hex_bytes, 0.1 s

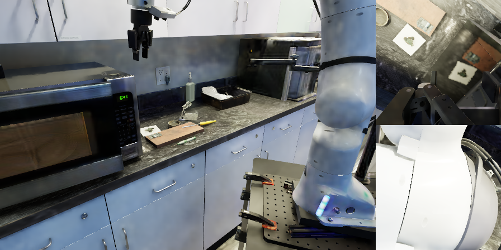R -180 101 856, -13 99 5, -31 1 -95, 62. Camera 496, 0 41 91, 100 1 0

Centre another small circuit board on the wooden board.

7FF7459258088078814C6
